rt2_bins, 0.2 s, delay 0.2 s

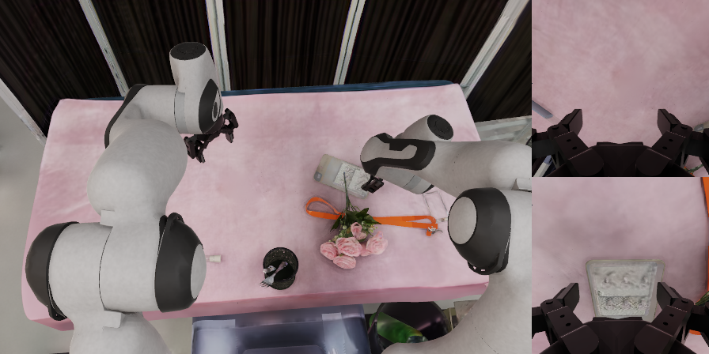R 587 -239 44, 13 27 -95, -90 44 0, 85. L 573 195 216, -7 -5 -100, 66 -75 -1, 85. Camera -13 54 1158, 47 1 -88, 0 -100 -1

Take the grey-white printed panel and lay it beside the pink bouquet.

0 128 128 134 128 128 128 0 128 128 128 128 128 128 0
